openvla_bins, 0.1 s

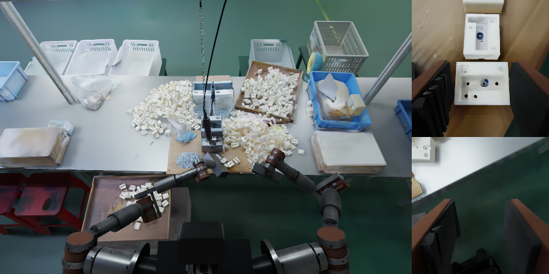R 328 211 1336, 19 27 94, 88 38 -28, 31. L 111 170 1432, 52 16 84, 56 67 -48, 35. Camera 1311, -2 -56 -83

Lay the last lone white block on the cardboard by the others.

128 128 128 128 128 128 106 128 128 129 128 128 128 109
